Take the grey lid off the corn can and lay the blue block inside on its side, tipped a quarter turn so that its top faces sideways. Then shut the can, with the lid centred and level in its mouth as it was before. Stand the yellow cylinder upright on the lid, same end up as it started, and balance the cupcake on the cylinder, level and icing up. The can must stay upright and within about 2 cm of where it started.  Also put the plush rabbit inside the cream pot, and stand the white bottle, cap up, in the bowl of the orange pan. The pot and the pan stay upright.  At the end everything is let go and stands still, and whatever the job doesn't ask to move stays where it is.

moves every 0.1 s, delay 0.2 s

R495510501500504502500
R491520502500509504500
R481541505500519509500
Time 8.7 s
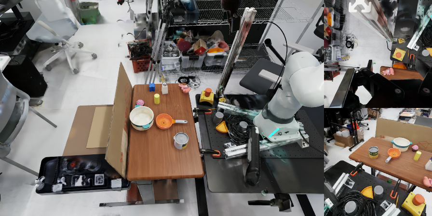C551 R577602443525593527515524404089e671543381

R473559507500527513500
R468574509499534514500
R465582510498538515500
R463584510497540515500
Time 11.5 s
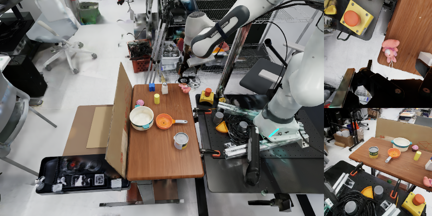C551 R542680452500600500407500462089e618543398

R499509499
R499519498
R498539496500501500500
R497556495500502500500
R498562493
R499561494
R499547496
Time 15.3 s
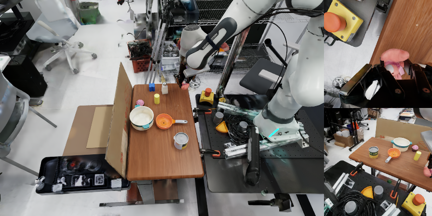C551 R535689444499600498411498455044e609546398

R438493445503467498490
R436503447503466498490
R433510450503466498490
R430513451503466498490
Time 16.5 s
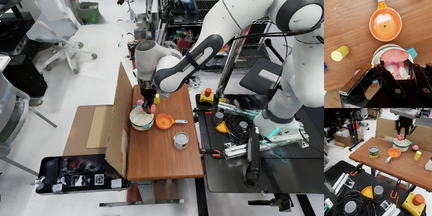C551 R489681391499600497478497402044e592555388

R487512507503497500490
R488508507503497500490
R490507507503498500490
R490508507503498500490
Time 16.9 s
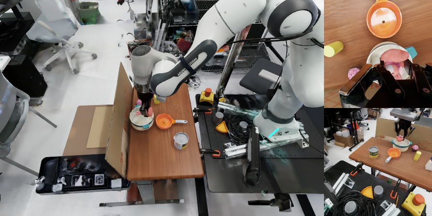C551 R486684390500600497482497402044e589558388

R492508506503499499490
R494507504
R497505503
R499501502
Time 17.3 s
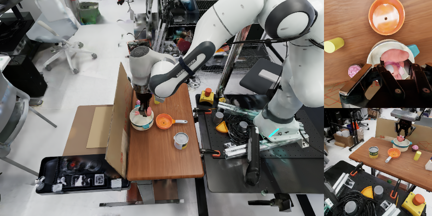C551 R484685392500600499484499401044e587559388

hold
R501497500
R502497499
R502498499
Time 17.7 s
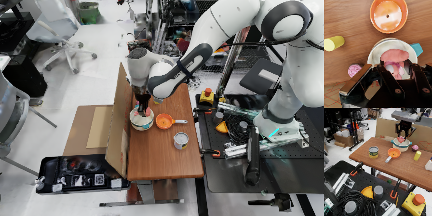C551 R483687392501600500484500401044e586561388

R502498499
R502498499
R502498499
R502498500
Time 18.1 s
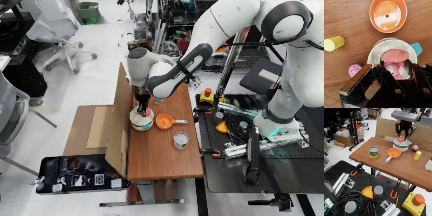C551 R483686392501600500483500401044e586561388

R502498500
R502498500
R501507499
R500515498
R500527498
R498537499
R496542500
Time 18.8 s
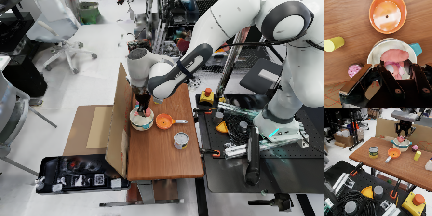C551 R484687392501600500483500401044e585561387

R494544500
R494536500
R493528500
R492517500
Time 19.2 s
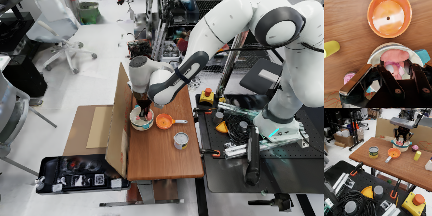C551 R485696392503600500483500401044e582564388

R491511500
R491507500
R491507500
R491507500
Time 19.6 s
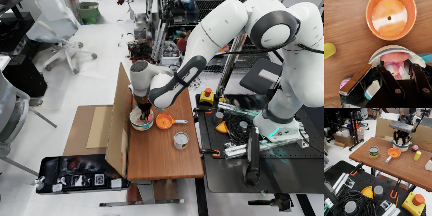C551 R485700392503600500484500401044e580567388

R491507500
R493507500
R495506500
R496504500
R498501500
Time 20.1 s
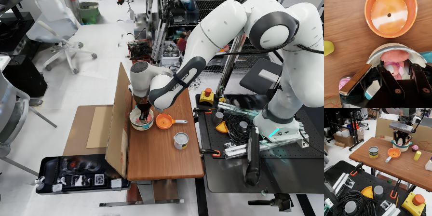C551 R484701392501600500483500401044e580567388

hold
hold
hold
hold
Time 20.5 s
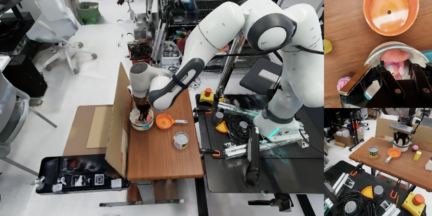C551 R483702392500600500483500401044e579568388

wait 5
R502499500500500500525
R502499500500500500525
R502487500500500500525
R502476500500500500518
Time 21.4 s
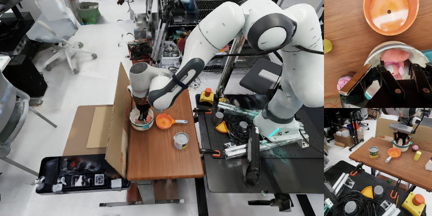C551 R483702392500600500483500401048e579568388

R502461500500500500509
R504450500
R510438508500498499500
R515430517500497499500
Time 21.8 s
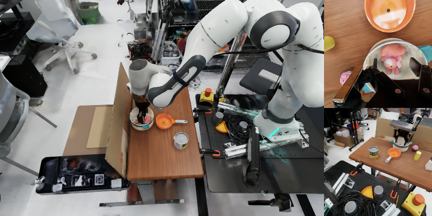C551 R481697392499600500483500401069e581566388

R526446539499492499500
R537465560499488498500
R547487577499485498500
R551501584498483498500
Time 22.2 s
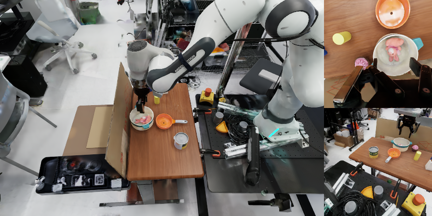C551 R483679398499600501486501401069e589558389

R551506583498482499500
R547506580498482500500
R541504570498483501500
R535502562498484502500
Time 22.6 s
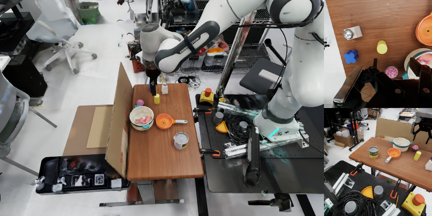C551 R496678426502600502500502400069e596554396

R526501544498487502500
R518500529497489502500
R510499512497492502500
R504499501497495503500
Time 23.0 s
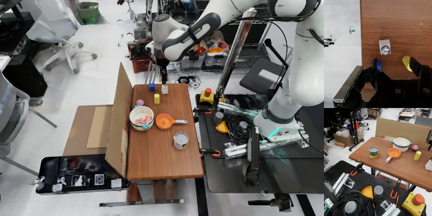C551 R507679447502600502512502401069e599553402

R501499495497496503500
R500498494497497503500
R500498494497497503500
R499498494497498503500
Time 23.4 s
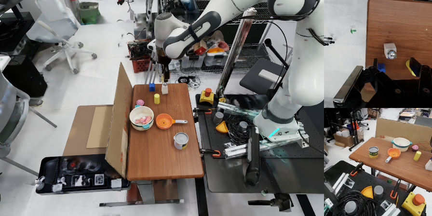C551 R509679450503600502516502401069e600553403

R500498495498498502500
R500498496
R500499497
hold
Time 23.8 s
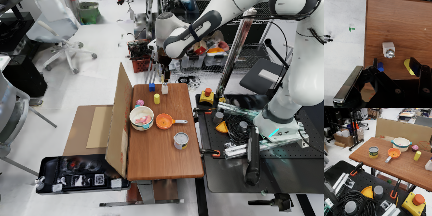C551 R509679449501600501518500402069e600553403

hold
hold
hold
R499514502500500500519
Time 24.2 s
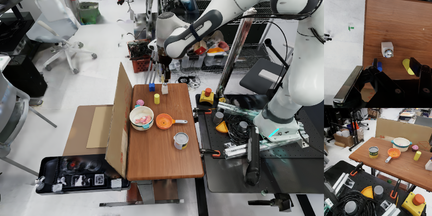C551 R509679448500600500518500402069e601552403

R499526502500499500519
R499544502500498500517
R498559503500498500507
R497556503
